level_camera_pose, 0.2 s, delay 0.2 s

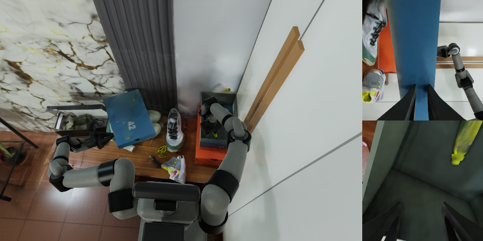R 181 1110 543, 8 98 -19, 91 1 42, 47. L -364 1078 516, 93 -1 38, -1 -100 0, 13. Camera 1346, 1 87 49, 100 -1 0
R545778386508598481591501542047 L409769379593499538499400500013

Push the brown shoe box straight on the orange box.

R542777384508598481591500542048 L409769379593499538498400500000
